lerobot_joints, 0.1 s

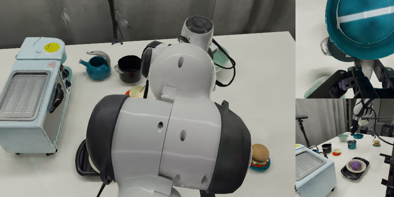R joints -23 17 5 -113 3 147 -10, 643 -212 189, 28 -5 -96, 18 98 1, 27. Camera -26 -22 938, 63 -5 -77, -8 -100 -1
{"j1.pos": -23.3, "j2.pos": 17.1, "j3.pos": 4.7, "j4.pos": -113.2, "j5.pos": 2.9, "j6.pos": 146.9, "j7.pos": -10.3, "grip.pos": 30}

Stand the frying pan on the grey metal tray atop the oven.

{"j1.pos": -20.8, "j2.pos": 14.6, "j3.pos": 5.2, "j4.pos": -115.0, "j5.pos": 1.6, "j6.pos": 146.2, "j7.pos": -6.8, "grip.pos": 0}
